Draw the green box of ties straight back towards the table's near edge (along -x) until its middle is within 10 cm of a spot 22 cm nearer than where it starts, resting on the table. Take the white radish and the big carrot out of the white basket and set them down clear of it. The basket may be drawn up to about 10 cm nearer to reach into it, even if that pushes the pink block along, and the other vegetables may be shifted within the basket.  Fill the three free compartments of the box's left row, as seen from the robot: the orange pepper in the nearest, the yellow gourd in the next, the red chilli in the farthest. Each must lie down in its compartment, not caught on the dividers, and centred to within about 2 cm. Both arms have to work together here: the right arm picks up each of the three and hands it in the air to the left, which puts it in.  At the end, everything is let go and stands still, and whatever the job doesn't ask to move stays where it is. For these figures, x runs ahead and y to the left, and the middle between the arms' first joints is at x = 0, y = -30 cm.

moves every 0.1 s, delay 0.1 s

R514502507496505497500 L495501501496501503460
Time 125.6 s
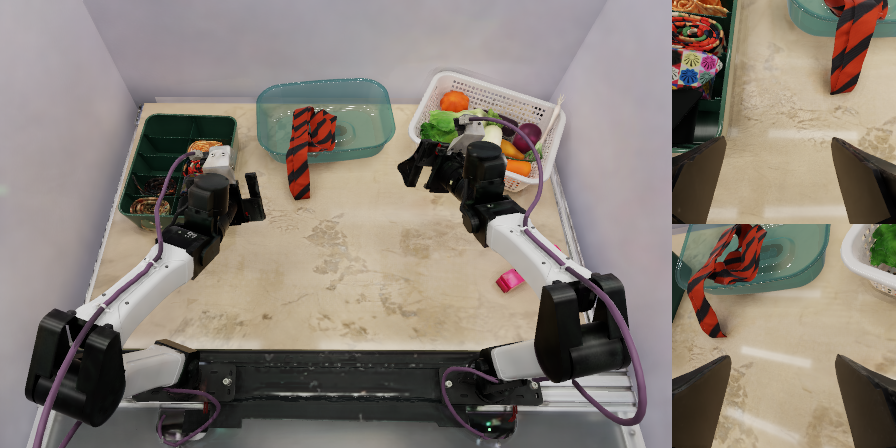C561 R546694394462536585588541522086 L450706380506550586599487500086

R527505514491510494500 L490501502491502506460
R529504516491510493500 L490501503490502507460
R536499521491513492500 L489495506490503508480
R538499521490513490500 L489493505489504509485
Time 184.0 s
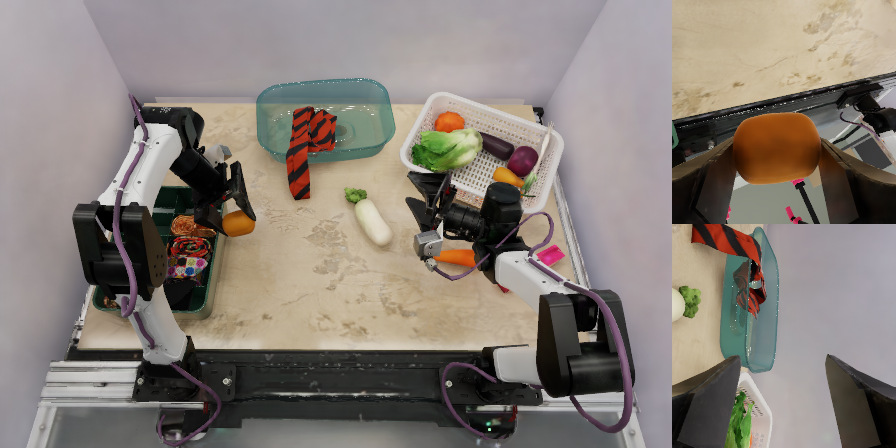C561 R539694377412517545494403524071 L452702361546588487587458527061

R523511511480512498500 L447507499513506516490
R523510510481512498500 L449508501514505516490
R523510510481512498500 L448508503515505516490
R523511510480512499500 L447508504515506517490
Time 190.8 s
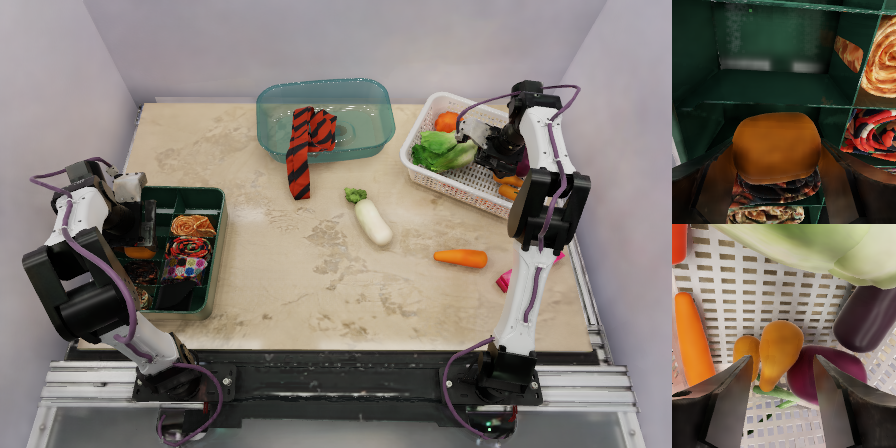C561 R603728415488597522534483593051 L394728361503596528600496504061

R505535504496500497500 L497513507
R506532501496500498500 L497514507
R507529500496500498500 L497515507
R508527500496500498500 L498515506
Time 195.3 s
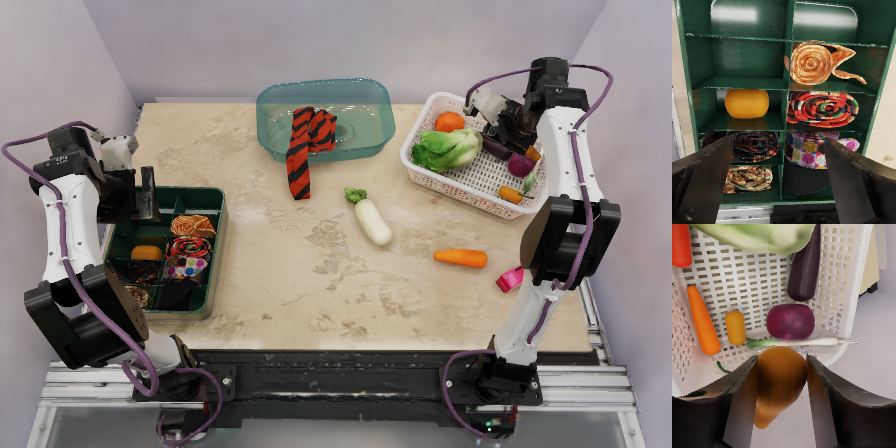C561 R598697410490586551546459578039 L404701366508590543599490503074

R461472509520506519490 L536485513515503493500
R459467511522506521490 L537481516517503492500
R463473509519504519490 L532484514515503494500
R460471508519503521490 L536481516516505493500
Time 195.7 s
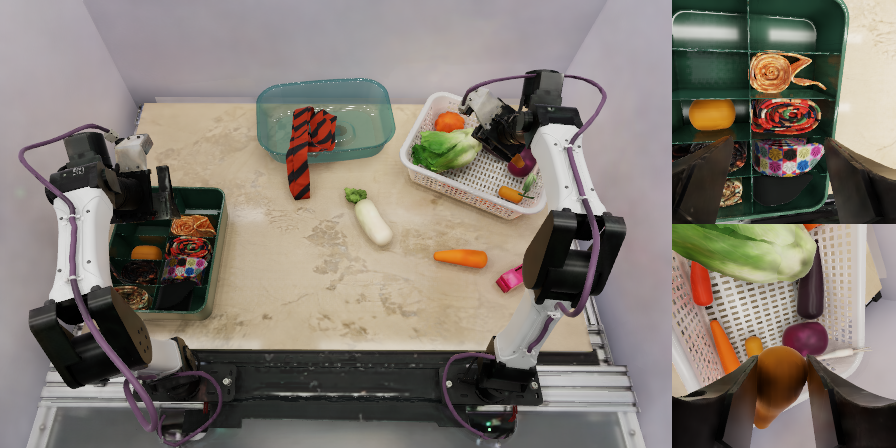C561 R590695409484578561558458570039 L414699367516585551598482499074

R458469509520503523490 L537480518518505491500
R463474507517501520490 L531485515515504493500
R459470506518500522490 L535482515516505491500
R456466507519500525490 L538478517517506491500
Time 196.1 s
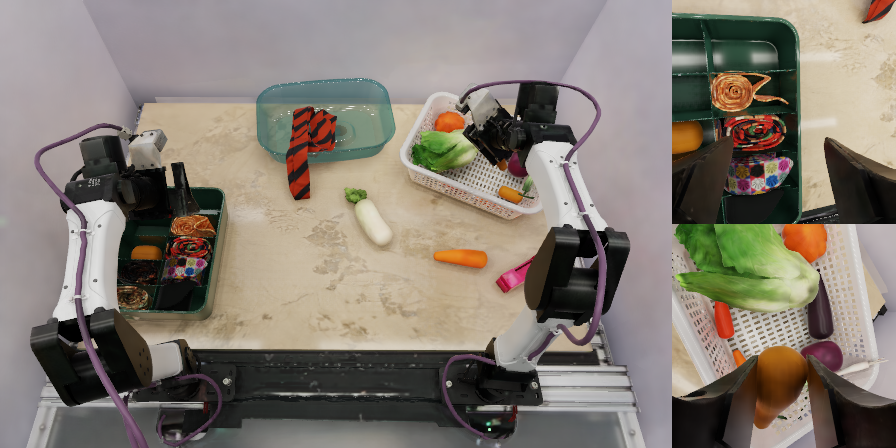C561 R583693408476568570568460562039 L424696369524577559597475493074

R462471505516499521490 L531481515514506492500
R458468504516498523490 L535479515515507491500
R456465504517497525490 L537478517516507489500
R462471503515497521490 L531482513514507492500
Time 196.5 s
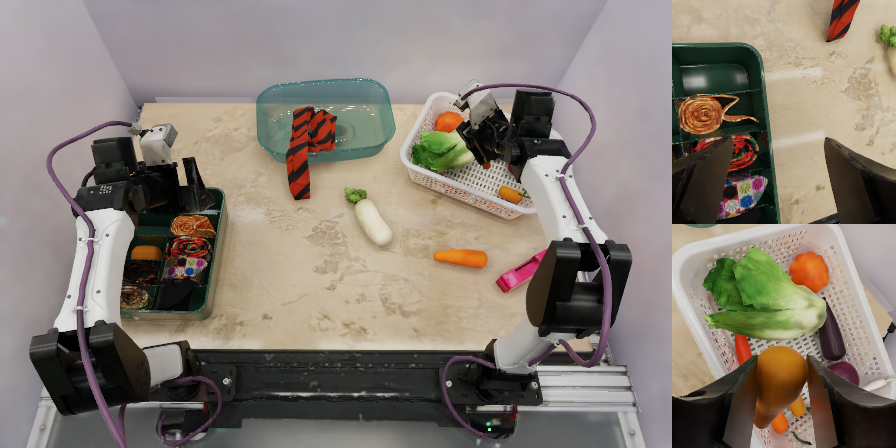C561 R575690408468556576576467556039 L433693372533568565594468486074

R458468501515495524490 L536478514515508490500
R456464501516494526490 L537475515516509489500
R450464497516492529490 L545474516517511487500
R446461495516490531490 L549472516517513486500
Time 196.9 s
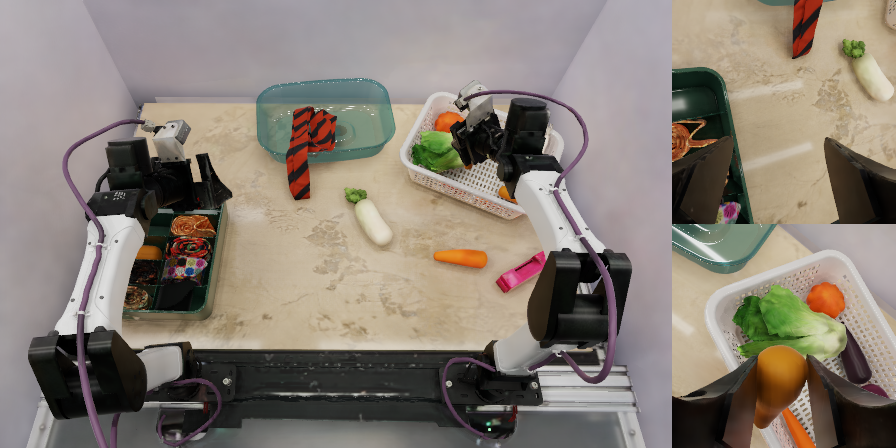C561 R567687407459543580581477553039 L443691375544559568589461477074

R444457495516488532490 L549470517518513486500
R445455494516487532490 L549469517518514485500
R446455492515485532490 L549472516516514485500
R446455489514484531490 L549474516515515485500
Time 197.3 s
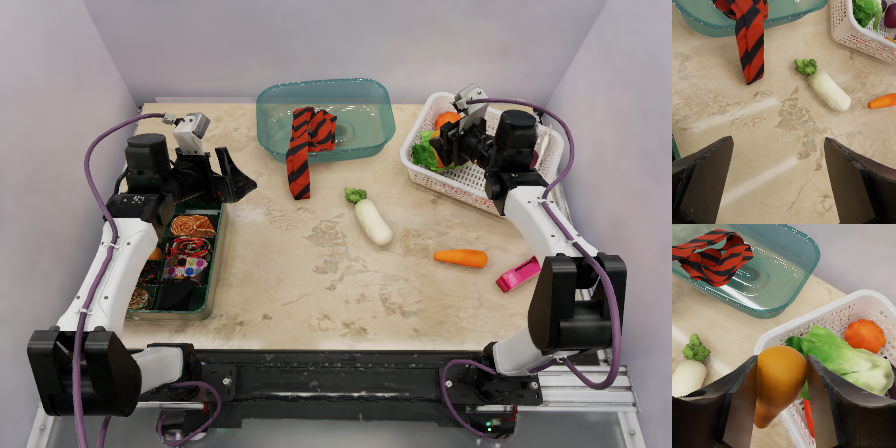C561 R553683406444522580582497558039 L458684379561542567578452460074

R446455487513482530490 L549475516513516485500
R446459487511480529490 L549474515513517485500
R446465486508478528490 L548473513513517486500
R447472485506477526490 L548470512513518486500
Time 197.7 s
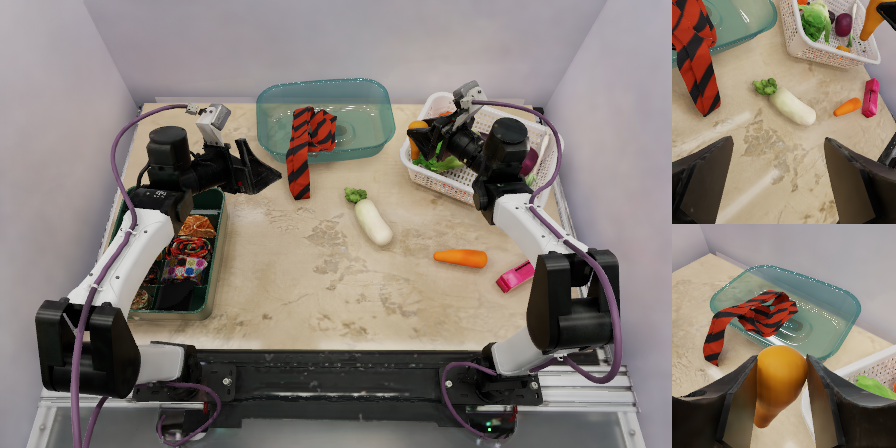C561 R541674404433501574574510567039 L470682382573531561566445448074

R448475482504476525490 L549467511514518486500
R448474480504475523490 L549464512515519486500
R452473480504475521490 L547462511516518487500
R457471481504476518490 L542463509515516488500
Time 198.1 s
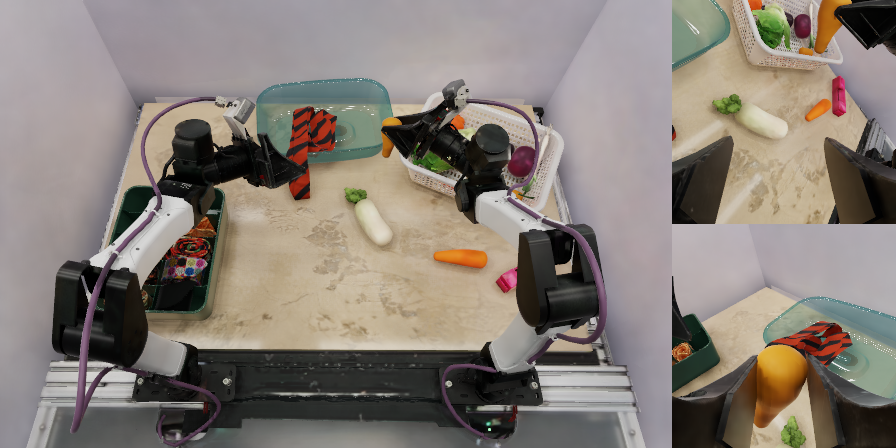C561 R528671402422485561557525579039 L484681385585519549550440437074

R463467483506479516490 L536466506514514489500
R474469485507484512490 L524470504512510492500
R478473485507486509490 L520474503511508493500
R480479487505487507490 L518477502510507494500
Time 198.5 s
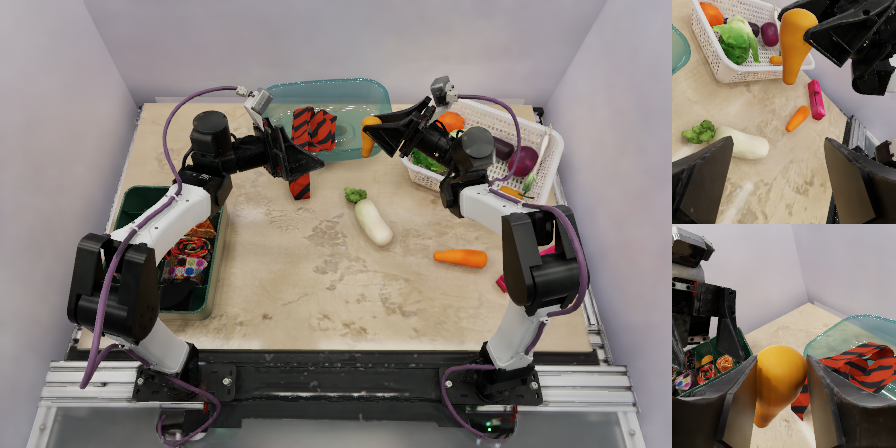C561 R519667400416474548539531587039 L493678387592510539536440429074

R479482488504488506490 L519479502510507495500
R480485489504489506490 L519481502509506495500
R482488489503490505490 L517482502509506495500
R483488490503490505490 L516482503509505495500
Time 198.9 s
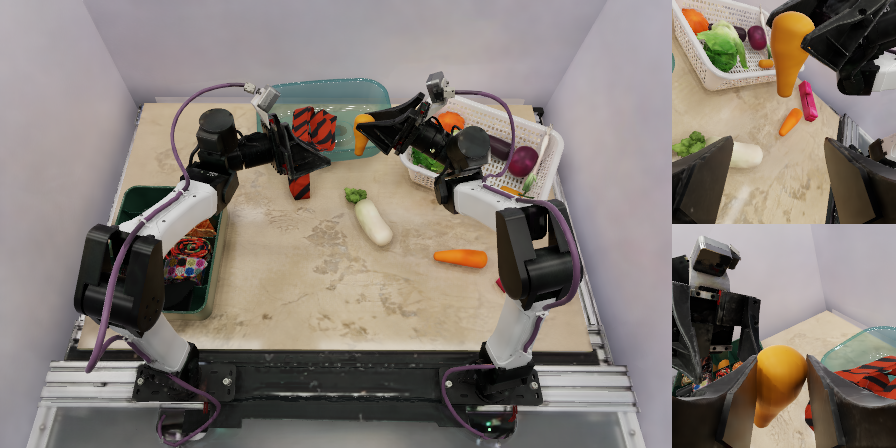C561 R515663398414469540530532590039 L497677387594505533529440426074

R484488491503491505490 L516482503509505496500
R484488491504491504490 L515482503508505496500
R486490491504492503490 L512482502508504497500
R489491492504494503490 L509483501508502497500
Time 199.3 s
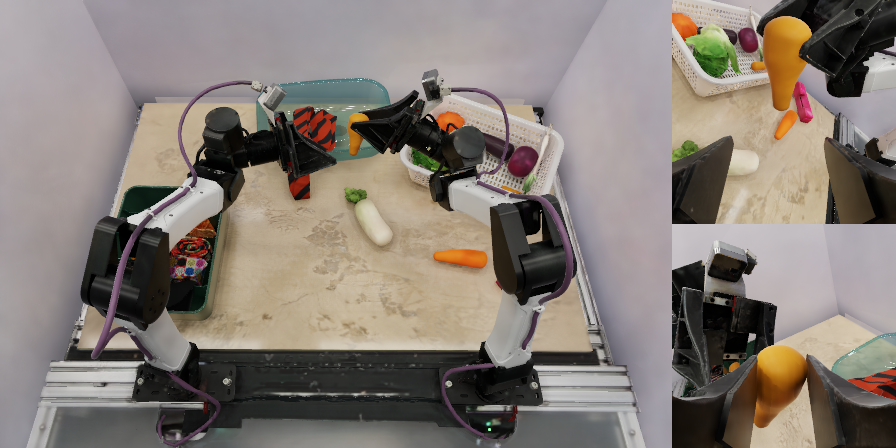C561 R512662398413467536525533591039 L500676388595503530526440424074

R491492493503495502490 L507484501507501497500
R492494493503496502490 L507485501507501498500
R492494494503496502490 L507486501506501498500
R492494494503496502490 L507487501506501498500
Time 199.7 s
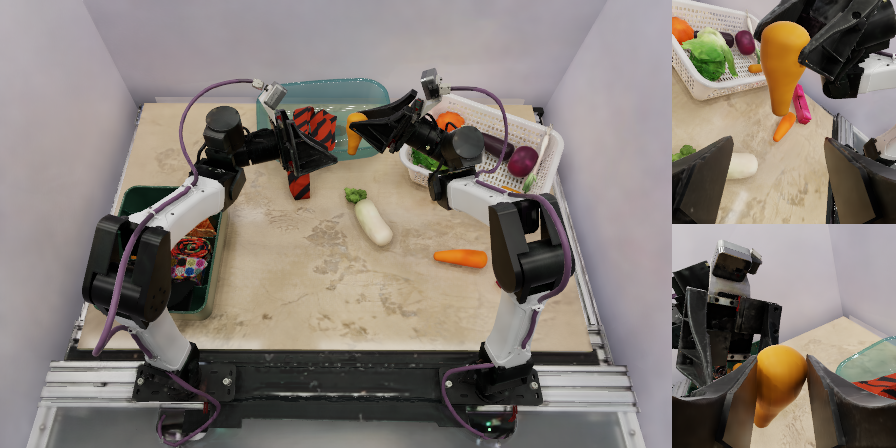C561 R512661397413466534523533592039 L500675388596502529524441423074

R493495495503497501490 L506488501506501498500
R496497496502498501490 L503492502504500499500
R499498498 L501496502
hold
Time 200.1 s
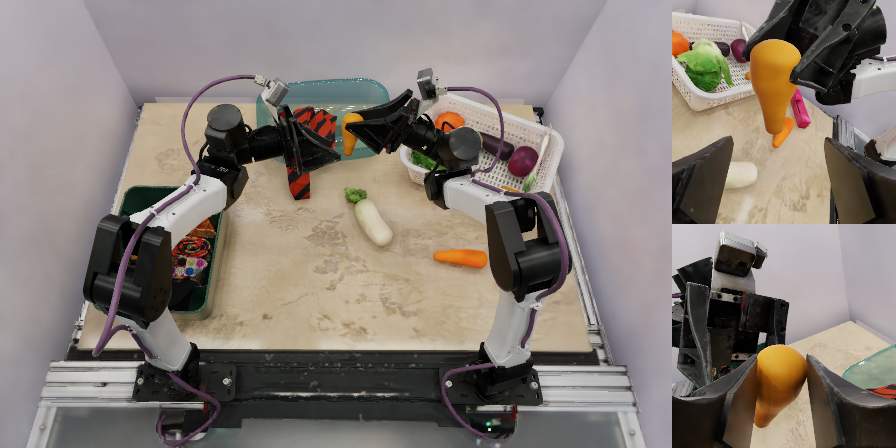C561 R510660396412464531520530593039 L502672388596499528522445420074

hold
L499502501
R500502501
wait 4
L505503503502501499471
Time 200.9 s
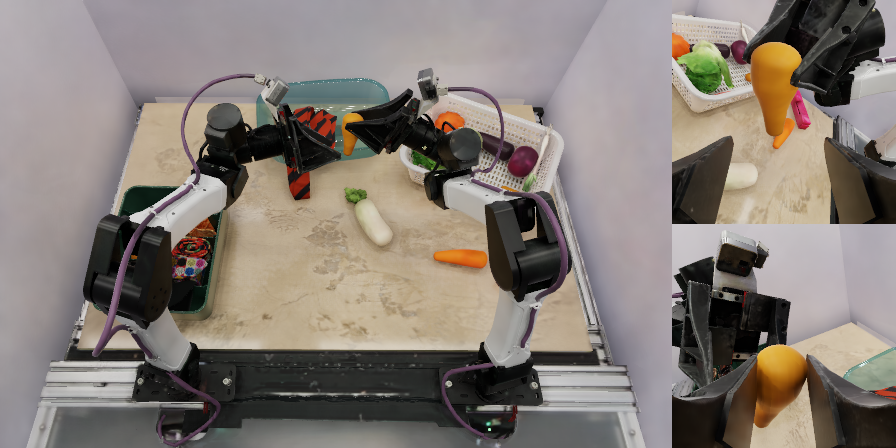C561 R510660396412464531520530593039 L502672388596498528522445420074

L510504505505503497471
L514504505505503497479
L516500503505503498500
L514493501505502498500
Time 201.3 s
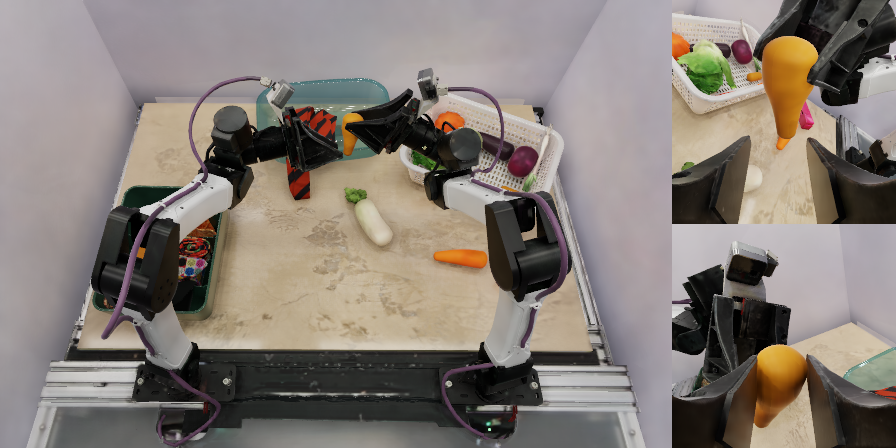C561 R510660396412464531520530593039 L504676389597498526521445419046

L509488500505501498500
L507491501504500498500
L507496502
L509498503
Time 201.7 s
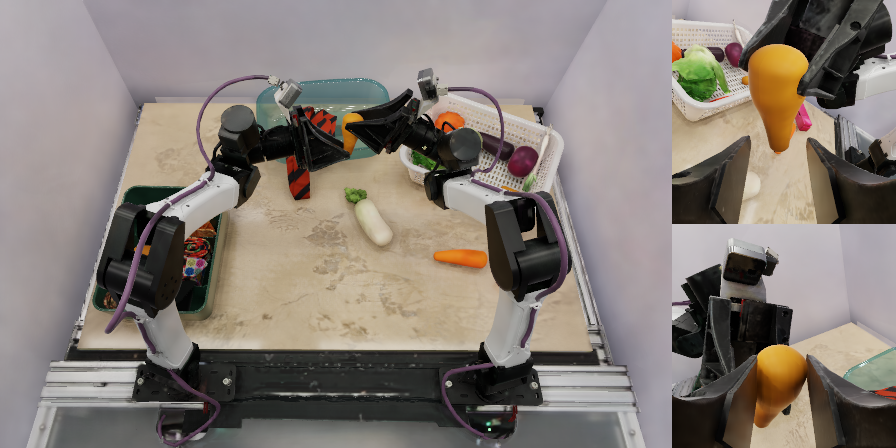C561 R510660396412464531520530593039 L507674389597496524518447417046

L510497503
L507496503
L504495503
L501495503
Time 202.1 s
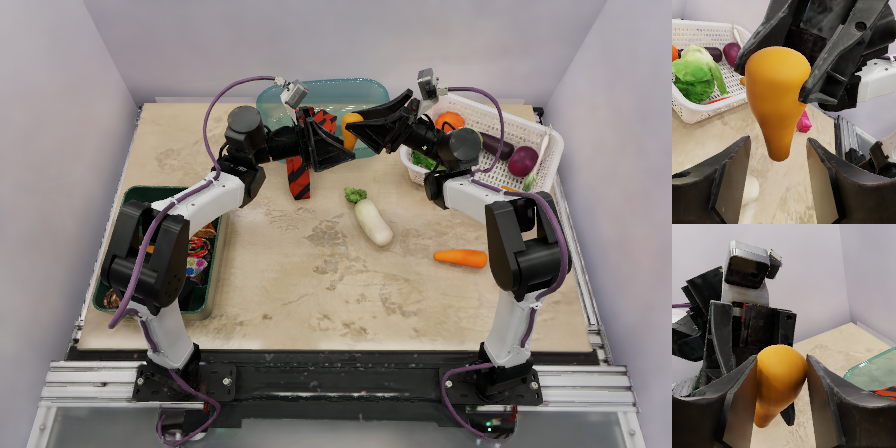C561 R510660396412464531520530593039 L510675389597496523518447417046

L501496503
L500496502
L500497502
L501496502
L501497501
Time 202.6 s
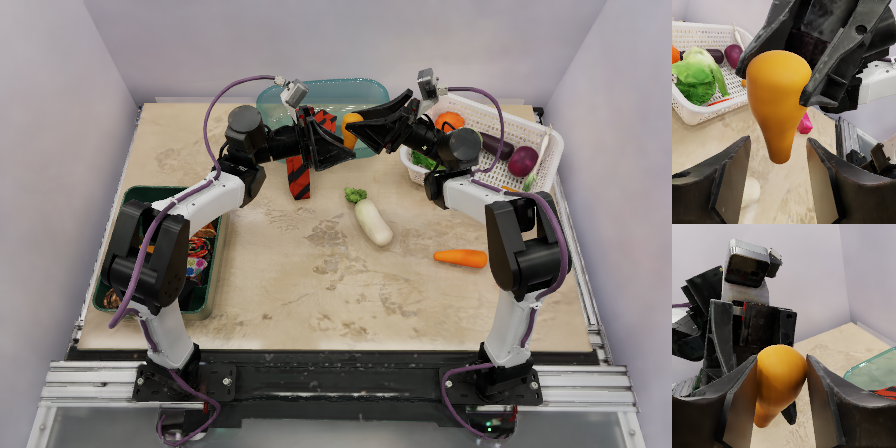C561 R510660396412464531520530593039 L510674390597496524518448417046

L500498501
hold
hold
hold
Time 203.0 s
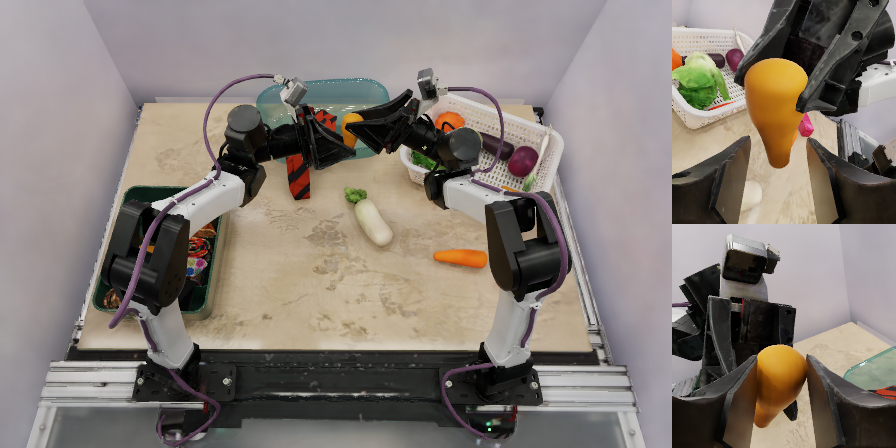C561 R510660396412464531520531593039 L510673390597495524518449416046

hold
L500501499500500500463
L500501499499500500463
L500501499499500500474
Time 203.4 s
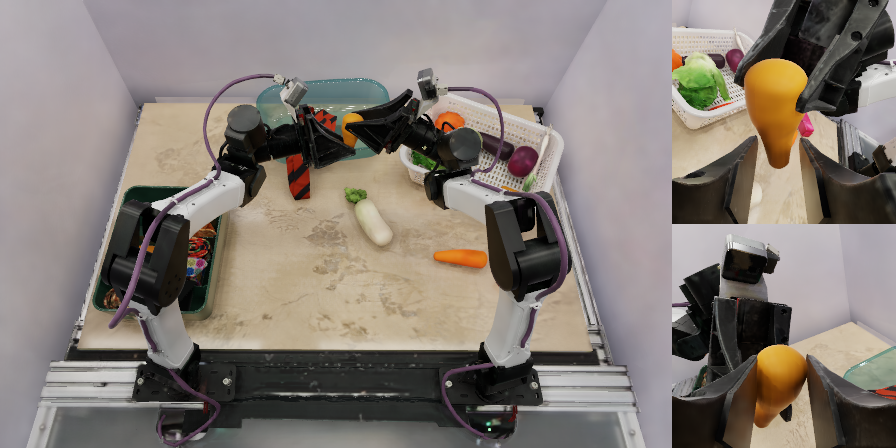C561 R510660396412464531520531593039 L510673390597495525518448417024

L500501499500500500485
L500501499500500500485
L500501499500500500485
hold
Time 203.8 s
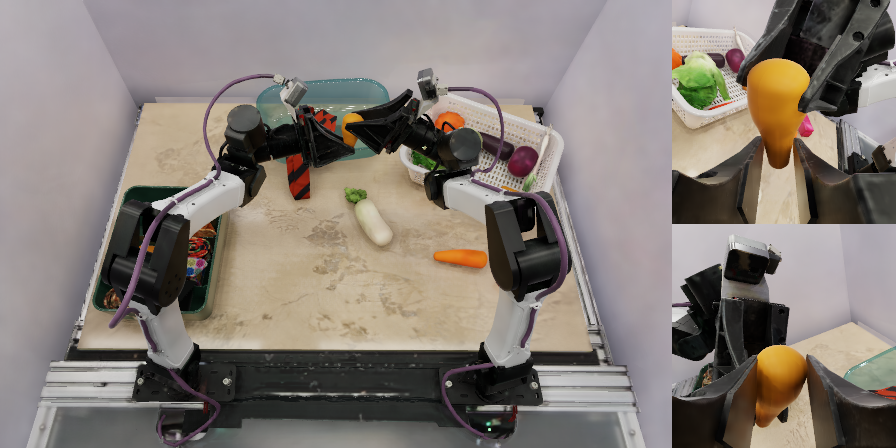C561 R510660396412464531520531593039 L510673390597495525518448417024

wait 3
R501500501500500500516
R500500501500500500516
R500500501500500500514
hold
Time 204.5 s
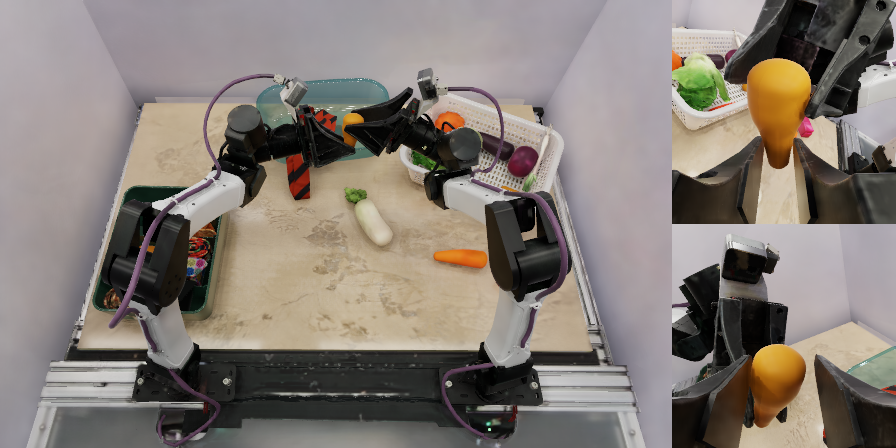C561 R510660396412464531520531593053 L510673390597494524518449416024

L499502500
L499503500
L499502500
R510497497 L490503502
R519496495 L480503504
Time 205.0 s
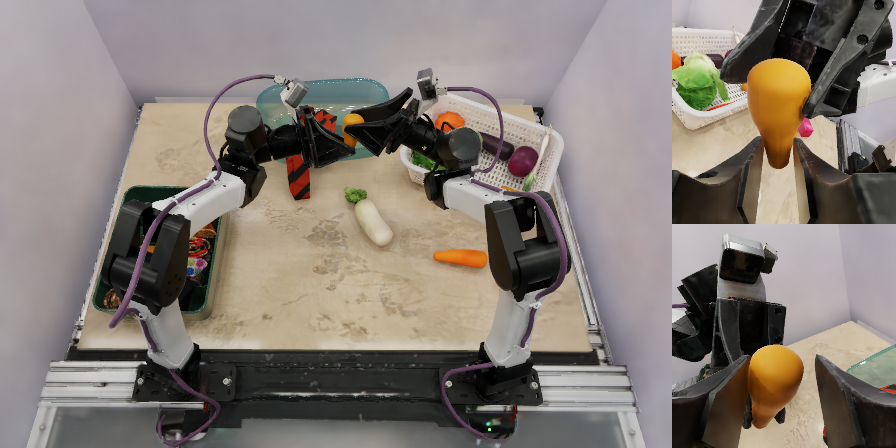C561 R510660396412464531520531593054 L510674390597494524518448416024

R529498495500502498500 L469504505501498502490
R536500492499503497500 L461503505502496503490
R539504493498507493500 L456503500505491507490
R538504492497510489500 L455501493509488512490
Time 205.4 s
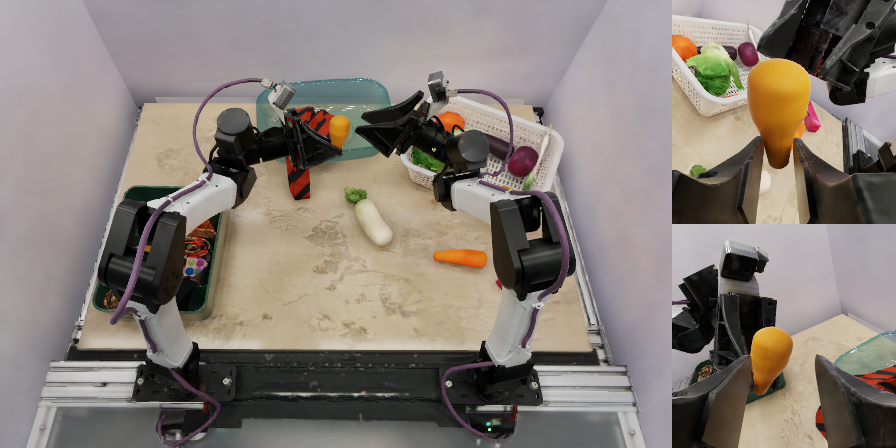C561 R518665398413468538526535590054 L501679393595498531525446420024

R527499491499508490500 L467495490510491511490
R526506495497509487500 L466497493511489514490
R528516500494510485500 L463507496509487517490
R534528503490512481500 L455519497505485521490
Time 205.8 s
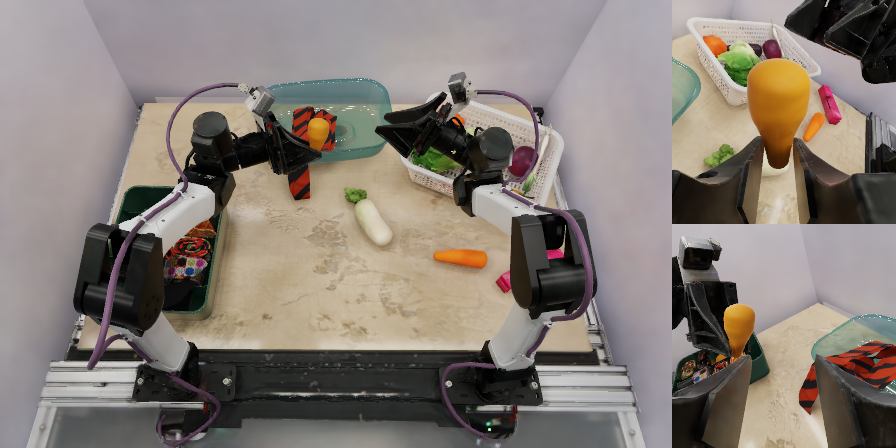C561 R526664398415476546537534586054 L492677390592503538536457417024

R539530503489513479500 L450520496505484524490
R541530504489512478500 L450519495505486526490
R541531503488510477500 L450522493504488528490
R540529504487508477500 L450524492501490529490
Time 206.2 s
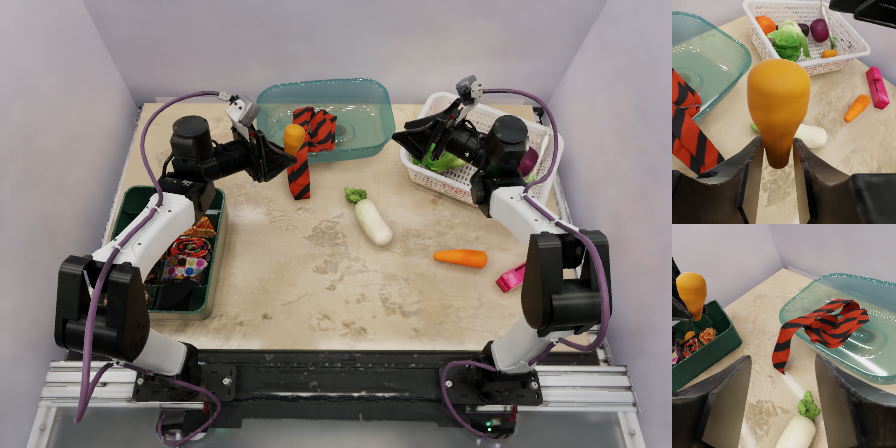C561 R538675400420501560556536575054 L477681389581520555558474423024

R541524505488506476500 L450525491500492530490
R541521502488504476500 L450522491499494531490
R541523501487501476500 L450514491500496531490
R541530500485498477500 L451507492501499531490
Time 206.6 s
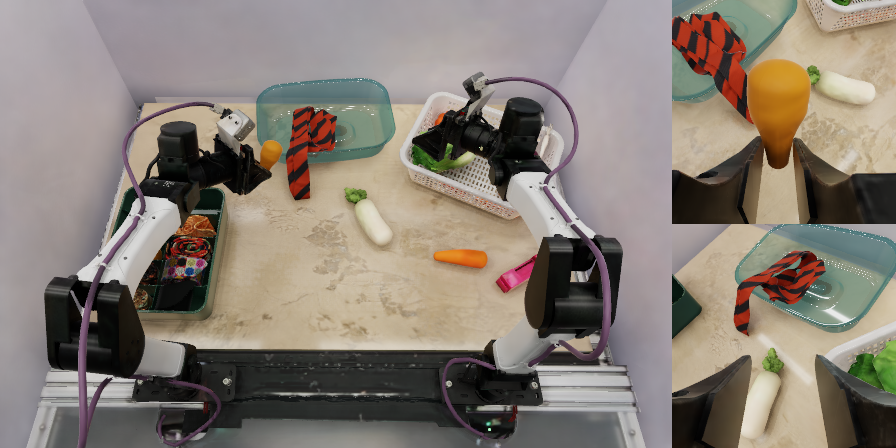C561 R548680404427522564568531567054 L465690388570540559568487428024

R541538500481496478500 L451505490500501531490
R529533495484496485500 L464501491500502523490
R528530492484494486500 L465502490498504522490
R530526491484492487500 L464504490496505522490
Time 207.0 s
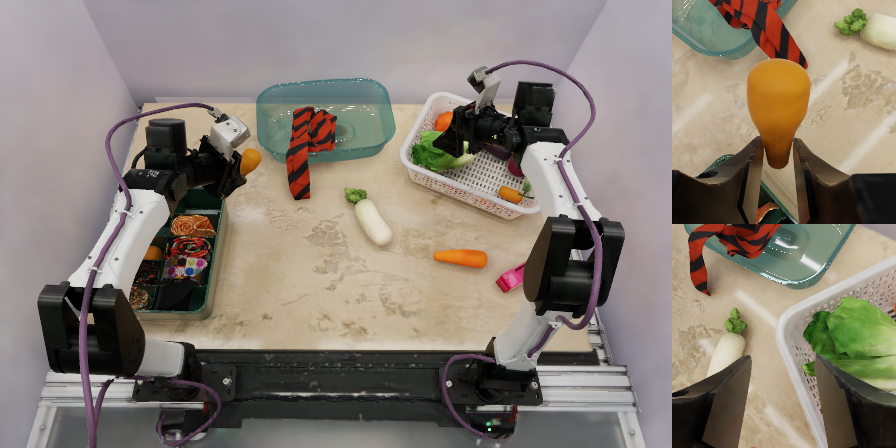C561 R560689407434546559574526562054 L453693386556557560570505429024

R524515496489492490500 L470500493497505518490
R528519496487491491500 L468503494495506519490
R530524491484489492500 L467509492493508520490
R525517494487490494500 L471507493493507517490
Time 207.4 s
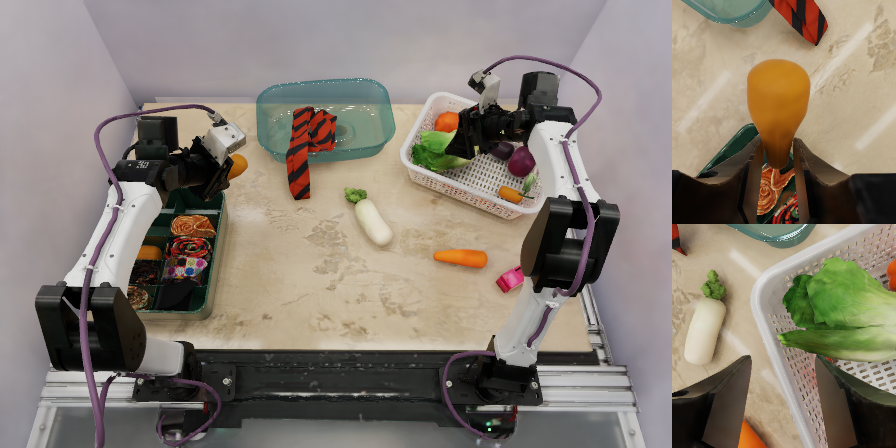C561 R569696409437562547573525564054 L443695385545570555565517426024

R527522492487490496500 L470507492493508516490
R526525487485490497500 L471506490492509516490
R525520491488491498500 L472504492492509515490
R526526492490493500500 L469505491491510516490
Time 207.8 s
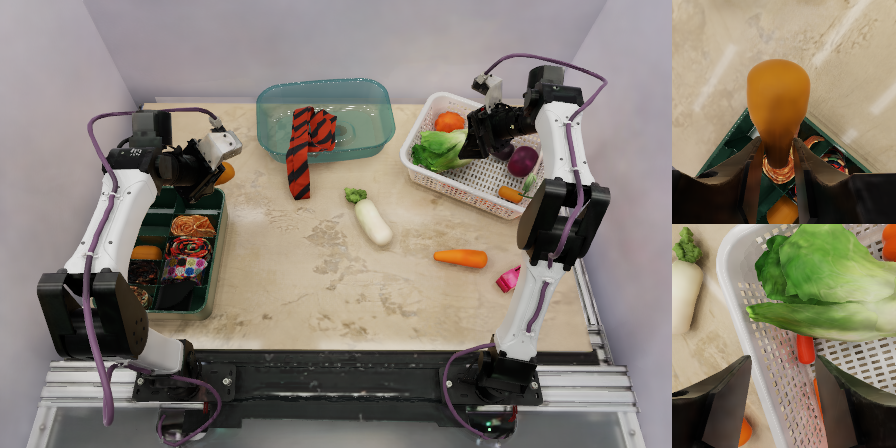C561 R578705412439571534569527567054 L435698384537580548557522421024

R524530488490495502500 L468506490490512516490
R520524490493497503500 L471505490490511514490
R512512494497498503500 L468506489488514514490
R504501494499498503500 L465507487486516515490
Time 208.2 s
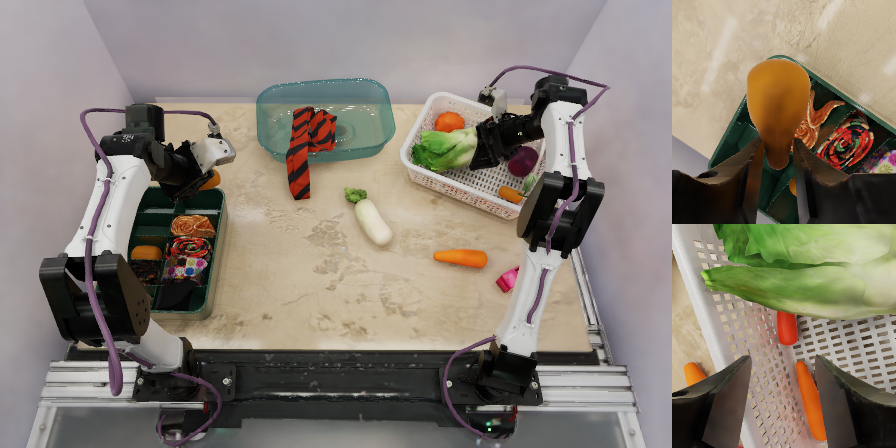C561 R585715410439575526568533566054 L427700383529587540548523415024

R499492496501498503500 L461508486484518515490
R497491497501499504500 L460510484482520514490
R497491498501500504500 L460510482480522512490
R497491498501500504500 L461509481479523511490
